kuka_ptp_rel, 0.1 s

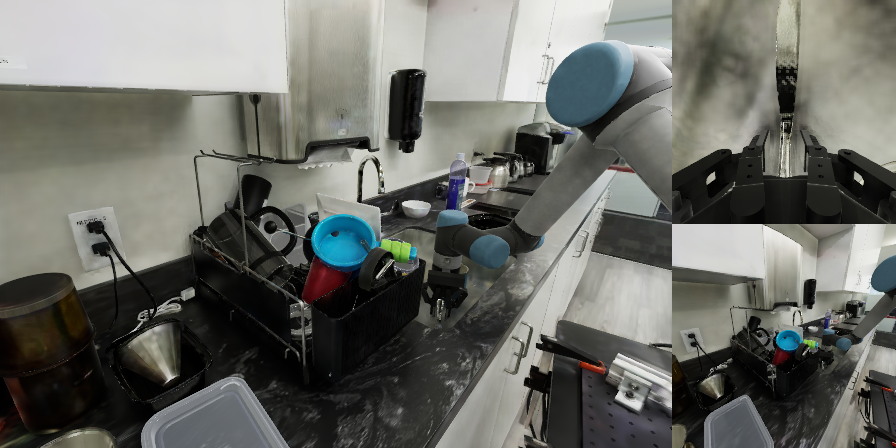R joints -204 -40 102 -152 -90 -139, 610 -120 24, 0 0 -100, 90 43 0, 28. Camera 282 675 588, 64 -68 -34, -73 -69 0

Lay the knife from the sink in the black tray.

PTP_REL {A1 0.00, A2 0.06, A3 -0.02, A4 -0.04, A5 0.00, A6 0.00}
GRIP(28.0)
